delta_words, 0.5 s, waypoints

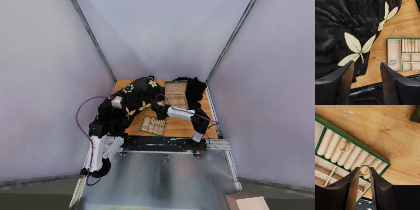R 8 873 378, -15 92 36, 95 4 30, 20. L -265 661 343, 22 56 80, 97 -1 -26, 45. Camera 949, -2 86 51, 100 2 0

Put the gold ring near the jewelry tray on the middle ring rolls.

R left 1 down 34 near 6 cw 3 tipright 3 close 11 L right 0 ccw 1 close 1
